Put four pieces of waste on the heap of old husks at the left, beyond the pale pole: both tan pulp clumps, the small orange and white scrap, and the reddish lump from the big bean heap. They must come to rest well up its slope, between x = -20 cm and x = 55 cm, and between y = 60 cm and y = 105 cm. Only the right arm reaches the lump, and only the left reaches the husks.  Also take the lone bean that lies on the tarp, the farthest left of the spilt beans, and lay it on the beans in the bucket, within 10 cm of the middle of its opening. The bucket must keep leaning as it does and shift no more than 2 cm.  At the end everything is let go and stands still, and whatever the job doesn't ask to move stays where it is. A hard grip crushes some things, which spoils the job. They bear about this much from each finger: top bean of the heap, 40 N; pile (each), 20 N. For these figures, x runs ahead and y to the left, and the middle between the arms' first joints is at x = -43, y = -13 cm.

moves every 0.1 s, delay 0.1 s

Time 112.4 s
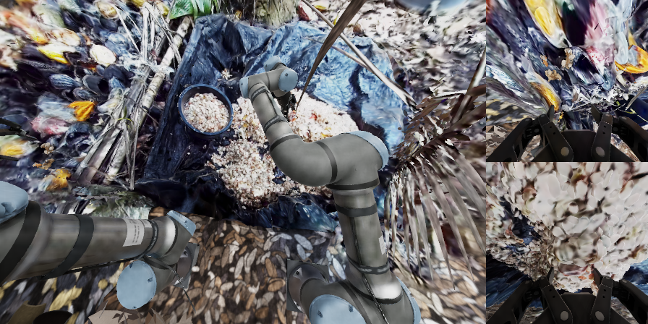C568 R565669386546586476554495584079 L312593302506599509546489588079

R503501499
R503501500
R502501500
R502501500
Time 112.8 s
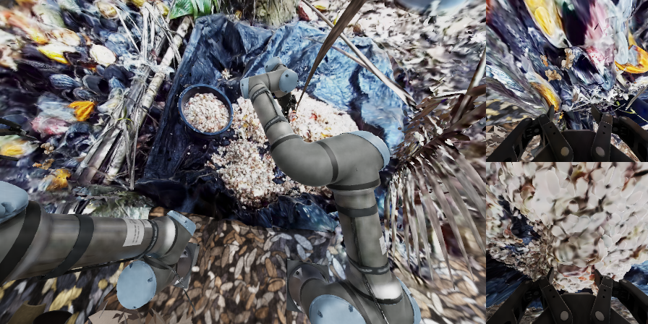C568 R565669386546586476554495584079 L312593302506599509546489588079

R502501500
R502501499
R503501499
R503501499
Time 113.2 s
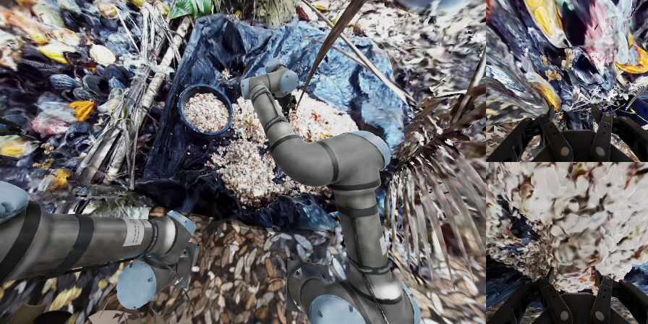C568 R566670386546586476554495584079 L312593302506599509546489588079

R503501500
R502501500
R502501500
R502501500
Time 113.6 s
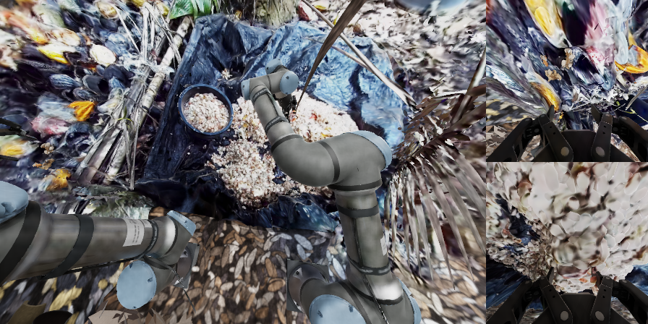C568 R566671385546586476554495584079 L312593302506599509546489588079

R502501500
R502501500
R502501500
R502501500
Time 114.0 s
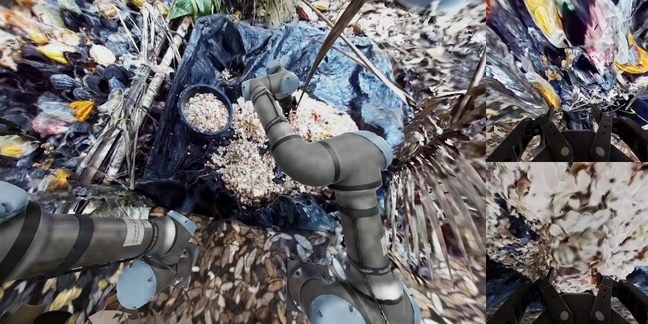C568 R567672385546586476554495584079 L312593302506599509546489588079

R502502500
R502501500
hold
hold
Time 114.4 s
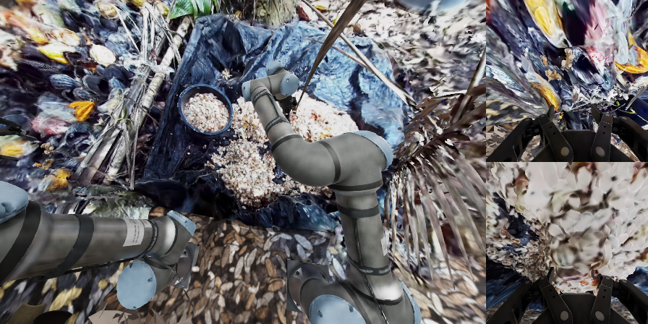C568 R567672385546586476554495584079 L312593302506599509546489588079

hold
hold
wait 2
R500499500500500500460
R500499500500500500460
